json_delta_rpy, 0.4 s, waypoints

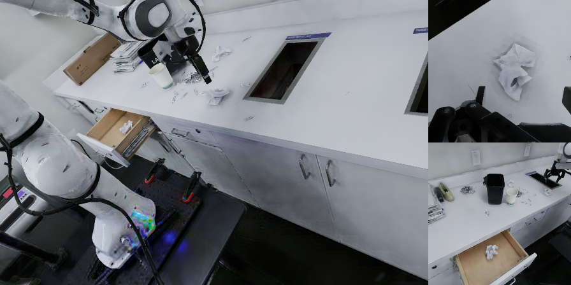R 501 -15 110, -2 0 -100, 54 84 -1, 88. Camera -8 -664 548, 39 65 -66, 52 -74 -42

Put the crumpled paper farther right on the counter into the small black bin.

{"arm": {"position": {"x": 0.7, "y": -2.3, "z": -81.6}, "rotation": {"roll": -0.1, "pitch": -1.0, "yaw": 0.5}}}
